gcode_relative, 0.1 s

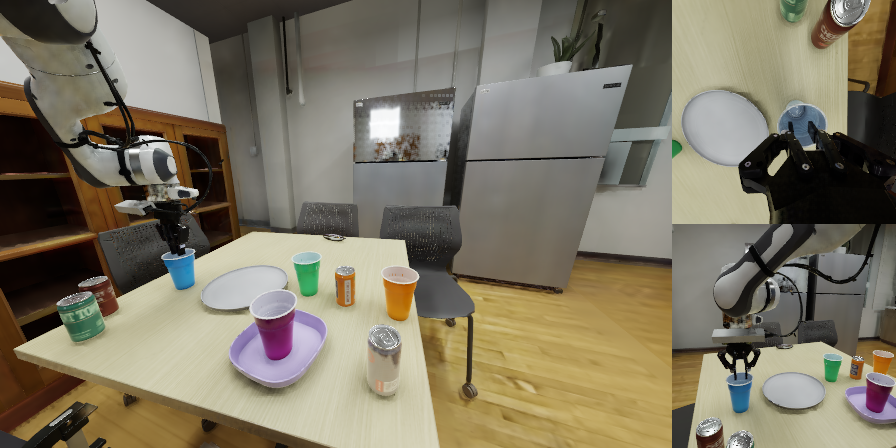R 616 367 131, -1 -1 -100, 19 98 -1, 30. Camera 101 -292 388, 94 22 -27, 22 -97 -3

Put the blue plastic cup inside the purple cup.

G91 G1 X0.1 Y-0.1 Z-2.2 A0.0 B0.0 C0.0 S32.6
